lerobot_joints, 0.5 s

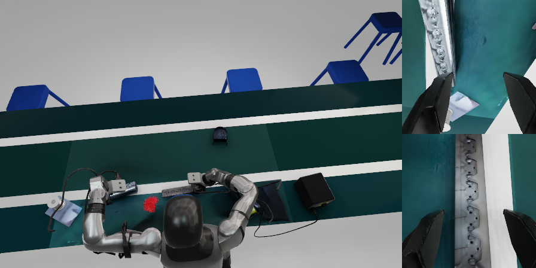R joints -78 -47 92 14 55 1 37, 272 -7 31, -5 70 -71, 100 6 -1, 58. L joints -97 105 -88 3 -8 15 -84, 220 349 147, -2 9 -100, -97 -23 0, 51. Camera -98 -43 1153, 51 -3 -86, -9 -100 -2
{"right_j1.pos": -77.9, "right_j2.pos": -46.5, "right_j3.pos": 92.2, "right_j4.pos": 13.6, "right_j5.pos": 55.3, "right_j6.pos": 0.6, "right_j7.pos": 37.0, "right_grip.pos": 71, "left_j1.pos": -97.0, "left_j2.pos": 104.8, "left_j3.pos": -88.2, "left_j4.pos": 3.2, "left_j5.pos": -8.2, "left_j6.pos": 14.8, "left_j7.pos": -84.1, "left_grip.pos": 62}

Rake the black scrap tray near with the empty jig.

{"right_j1.pos": -74.9, "right_j2.pos": -43.4, "right_j3.pos": 92.8, "right_j4.pos": 19.5, "right_j5.pos": 53.2, "right_j6.pos": -3.3, "right_j7.pos": 37.8, "right_grip.pos": 71, "left_j1.pos": -97.0, "left_j2.pos": 104.8, "left_j3.pos": -88.2, "left_j4.pos": 3.2, "left_j5.pos": -8.2, "left_j6.pos": 14.8, "left_j7.pos": -84.1, "left_grip.pos": 63}
